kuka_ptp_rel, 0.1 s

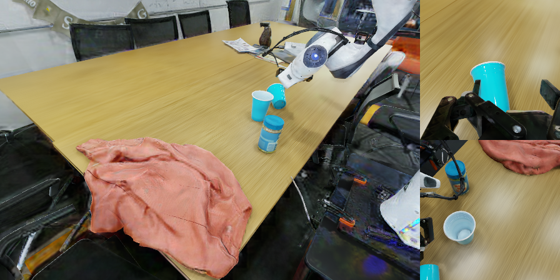R joints -15 15 -14 -127 -112 151 -41, 542 -365 170, 37 -75 -54, -90 -43 -2, 83. Camera 260 678 570, 44 -66 -61, -80 -59 6

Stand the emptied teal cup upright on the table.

PTP_REL {A1 -0.73, A2 0.81, A3 0.21, A4 1.00, A5 8.71, A6 1.30, A7 -7.43}
